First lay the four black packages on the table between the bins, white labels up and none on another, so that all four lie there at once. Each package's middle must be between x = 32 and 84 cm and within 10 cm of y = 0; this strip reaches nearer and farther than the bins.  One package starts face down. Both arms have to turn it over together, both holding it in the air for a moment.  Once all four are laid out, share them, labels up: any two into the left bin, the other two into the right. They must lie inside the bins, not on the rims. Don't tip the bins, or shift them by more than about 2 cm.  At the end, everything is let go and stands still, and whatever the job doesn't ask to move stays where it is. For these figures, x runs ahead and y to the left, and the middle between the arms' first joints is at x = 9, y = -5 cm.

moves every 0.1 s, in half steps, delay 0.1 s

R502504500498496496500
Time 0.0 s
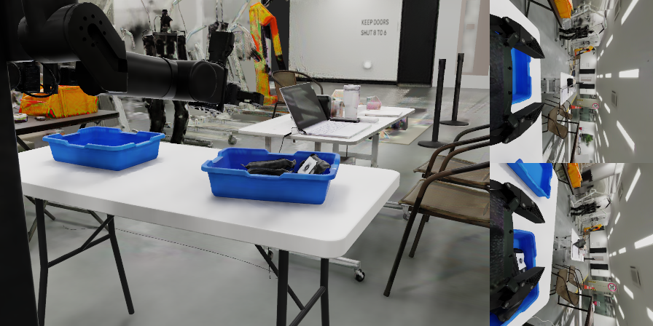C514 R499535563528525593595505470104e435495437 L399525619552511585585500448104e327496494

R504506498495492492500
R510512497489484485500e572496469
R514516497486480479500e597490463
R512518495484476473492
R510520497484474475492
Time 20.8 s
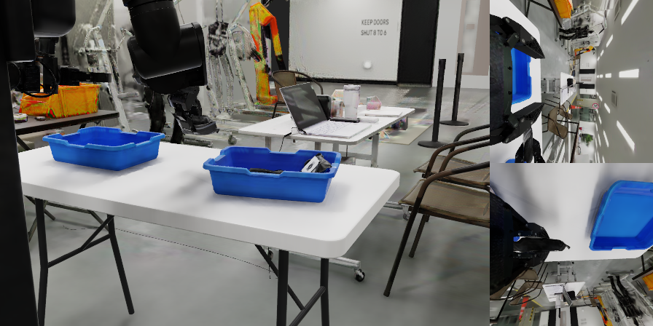C514 R466557601513570570536431562029e465502474 L399525619552511585585500448103e327496494

R426502536512504497490
R454502524508502497490
R459520519506502498490
R460536525508506497490e478498534
R448538524506504500490e479496540
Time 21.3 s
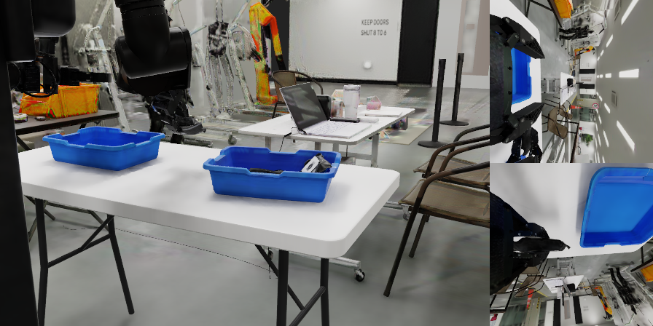C514 R455560607518564575538425555029e458503479 L399525619552511585585500448103e327496494

R471546516
R490558507
R498566498500500498490
R500536500e509494519
R500528500e518494521
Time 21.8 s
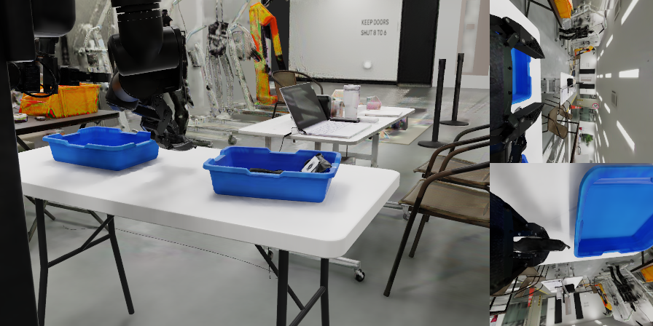C514 R449572610519562576538424552029e454502485 L399525619552511585585500448103e327496494

R504524506
R504530502
R500526500
R502520502
R502516502e513494519
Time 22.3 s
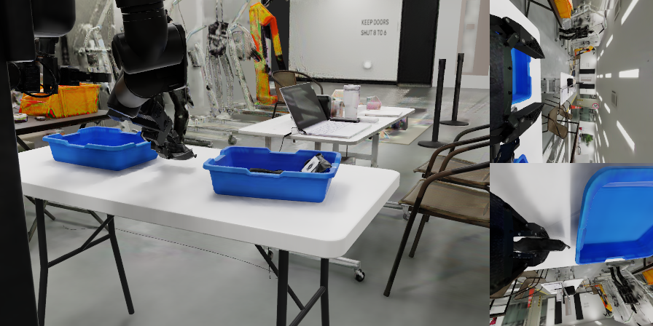C514 R449579610519562577537423552029e455501489 L399525619552511585585500448103e327496494

R502514502e518492521
R504510504
R504514502
R502514500
R500506500500500500523
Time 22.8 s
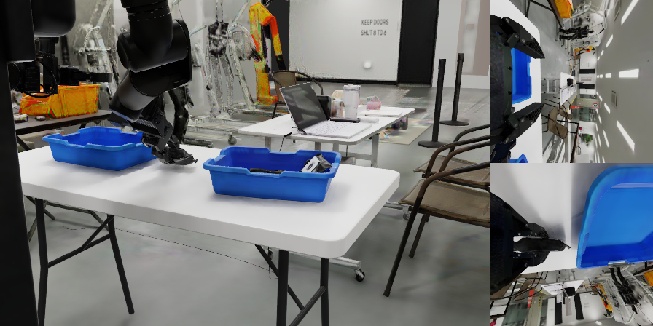C514 R449583610519562577537423552029e456500492 L399525619552511585585500448103e327496494

R502500502500502500523e509496507
R502498502500500500519e509496507
R502496504502498498507
hold
R500504496
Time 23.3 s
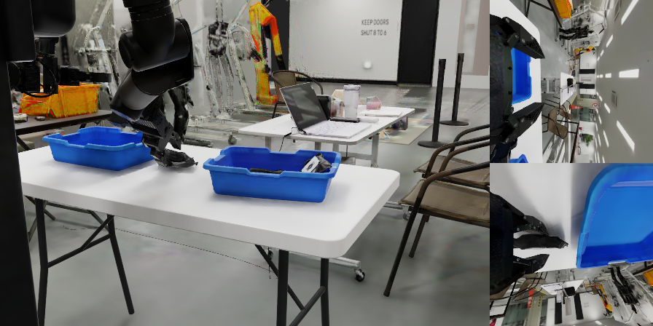C514 R449583610519561577538423552050e457500493 L399525619552511585585500448103e327496494

hold
hold
hold
hold
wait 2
R493498484
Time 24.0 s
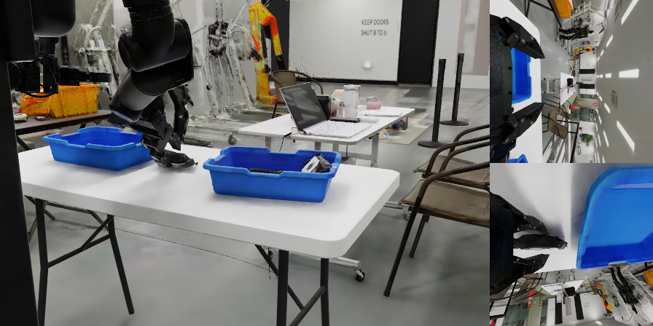C514 R449583610519561577538423552050e457500492 L399525619552511585585500448103e327496494

R484496469
R470498454
R464500447
R464476445
R464452447e527504458
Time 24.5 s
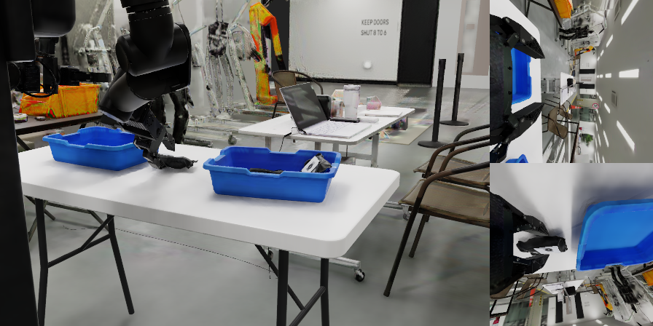C514 R445581601520561577537423552050e458502485 L399525619552511585585500448103e327496494

R477418460e548498468
R490398471498496500500
R527418486496494502500
R552454492492492505500
R577476490490494501500
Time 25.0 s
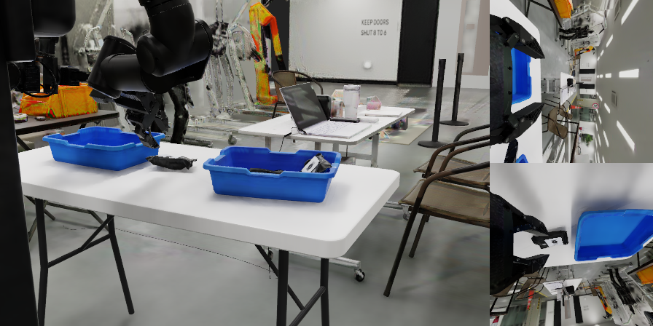C514 R445565592517565574538426556050e470500478 L399525619552511585585500448103e327496494

R546478499
R546490499494496502500
R556498494490494505500
R586494498490496501500
R554492500494496500500
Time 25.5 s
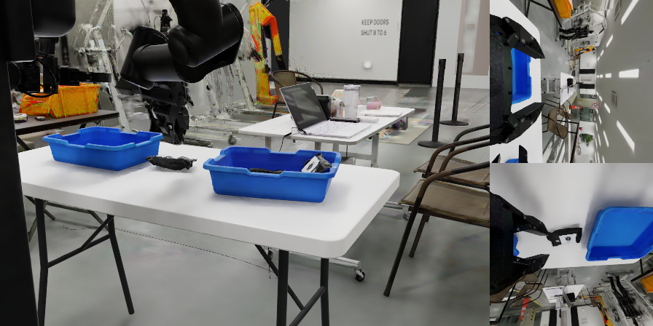C514 R459563590512571569536432564050e483495476 L399525619552511585585500448103e327496494

R552492500494496500500
R558498496490494503500
R582494496490494503500
R558494500494496500500
R560496497492498501500
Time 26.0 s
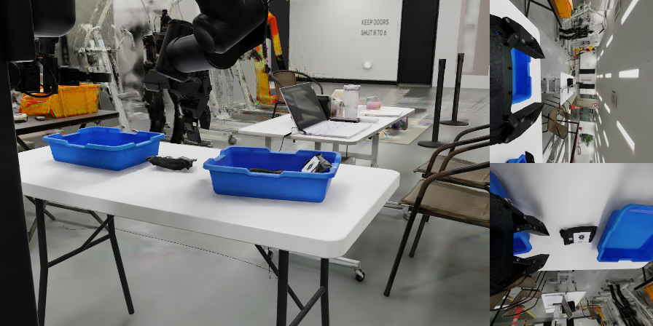C514 R474563589507576564535438570050e494489474 L399525619552511585585500448103e327496494

R560500493488494503500
R586494496490496501500
R560494499494498500500
R556496498492496501500
R560500493490494503500
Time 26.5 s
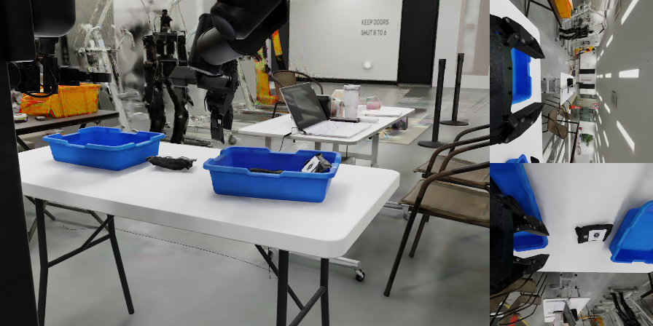C514 R488563587503582558533445576050e502482473 L399525619552511585585500448103e327496494

R586496496490496501500e524476500
R560496497492498501500
R558496498492498501500
R560498493490494503500
R584496494490494501500
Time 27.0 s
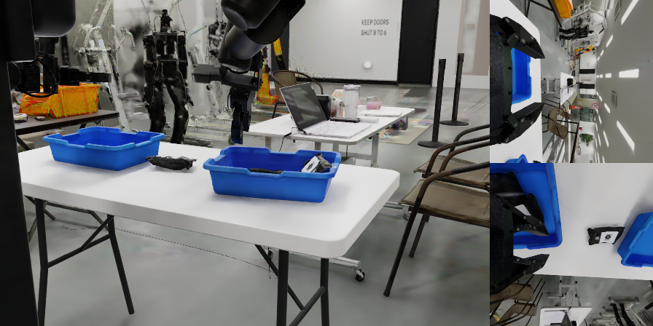C514 R502563586498586551530452582050e506478474 L399525619552511585585500448103e327496494

R560494497494498500500
R558496498492498501505
R560500495490494503505
R580498496488494501500
R554496498492496501500
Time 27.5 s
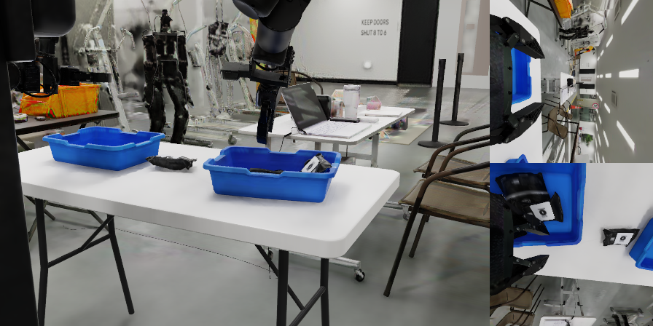C514 R518563584495590543527460588054e509473479 L399525619552511585585500448103e327496494

R546514501494498500500
R544538495492496503500
R542536493492498503500
R524540498
R508556503
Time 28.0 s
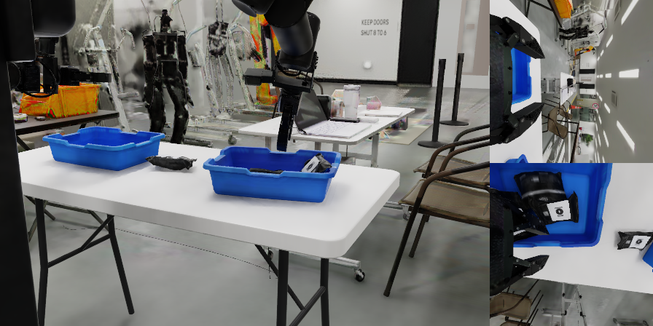C514 R529569583492592538525465590054e508472488 L399525619552511585585500448103e327496494

R497562492
R493552486
R493528481
R490514473
R489506467
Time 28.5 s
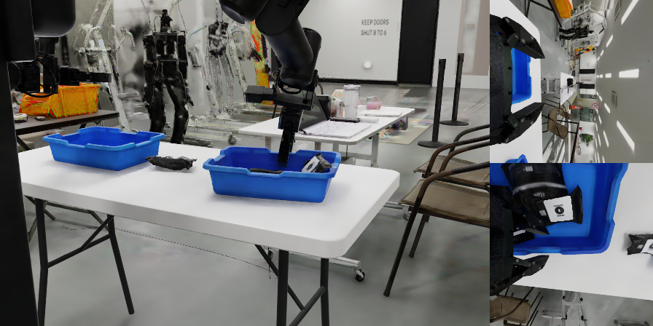C514 R529579581493592538525465590055e504475493 L399525619552511585585500448103e327496494

R487506463
R490490477
R493472490
R490444497494496500500
R483428493490494501500
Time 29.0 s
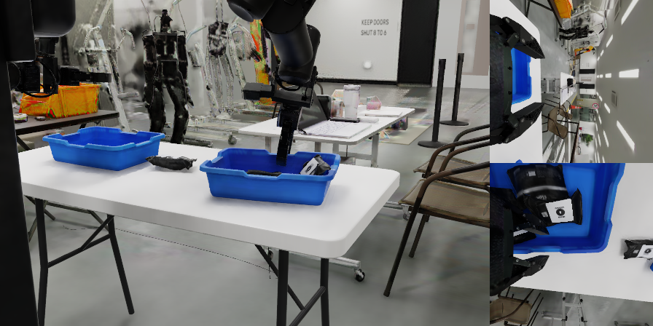C514 R528576576492593536525467591055e508474484 L399525619552511585585500448103e327496494

R464448479484488499511
R455478467480486500511e505498486
R460498469482488501509e497506492
R466500474486492501510
R470498476486492499508
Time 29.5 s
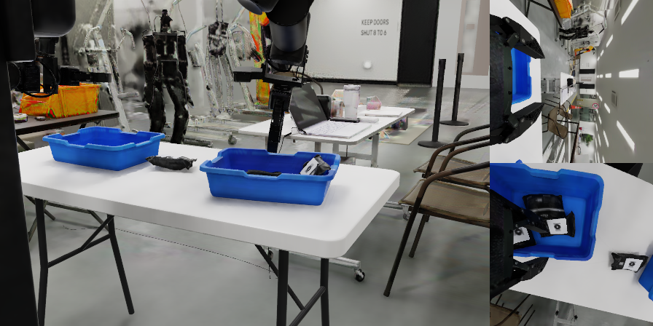C514 R520568569490597521518481596066e511471480 L399525619552511585585500448103e327496494

R472500478488490501506
R479500482490492501500
R485498485492494499500
R489498493494496498500
R491500493
